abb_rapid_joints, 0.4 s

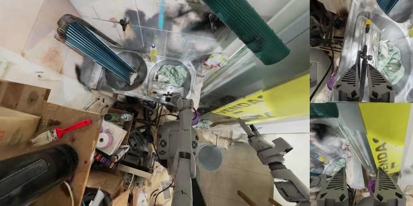R joints -100 14 24 -168 47 -67 -18, 348 -276 287, 78 -2 -63, -31 -88 -36, 119. L joints 38 -18 -3 -71 -65 -3 63, 568 151 14, 35 10 -93, 94 -5 35, 36. Camera 360 295 974, 15 1 -99, 3 -100 -1
T_ROB_R: MoveAbsJ [-99.7,14.4,23.8,-168.1,47.3,-67.3,-18.4], vmax, fine, tool0;
T_ROB_R: g_MoveTo 119.0;
T_ROB_L: MoveAbsJ [38.0,-18.5,-3.4,-71.2,-65.0,-3.3,63.1], vmax, fine, tool0;
T_ROB_L: g_MoveTo 35.8;

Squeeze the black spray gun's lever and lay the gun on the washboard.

T_ROB_L: MoveAbsJ [36.9,-17.9,-3.0,-69.5,-65.1,-5.2,63.4], vmax, fine, tool0;
T_ROB_L: g_MoveTo 0.0;
